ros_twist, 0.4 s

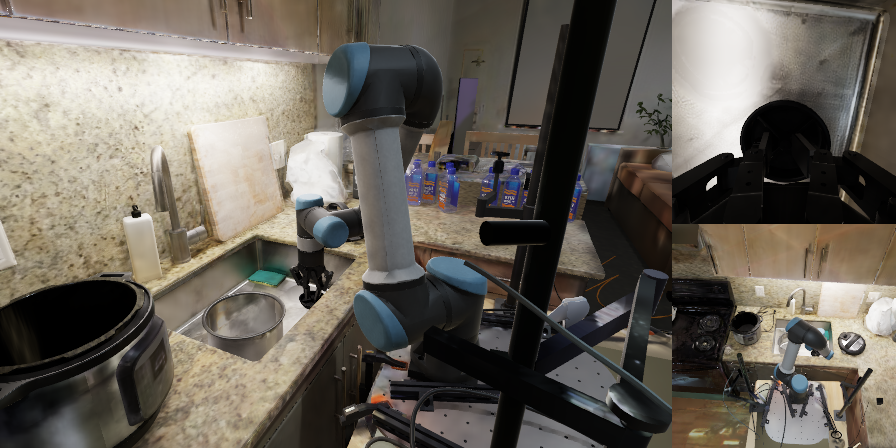R 399 -174 66, 0 0 -100, -100 -2 0, 21. Camera -6 681 661, 33 -87 -37, -93 -36 0

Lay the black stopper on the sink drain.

twist: {linear: {x: 0.020, y: 0.012, z: 0.000}, angular: {x: 0.00, y: 0.00, z: 0.04}}
gripper: {position: 0.000}
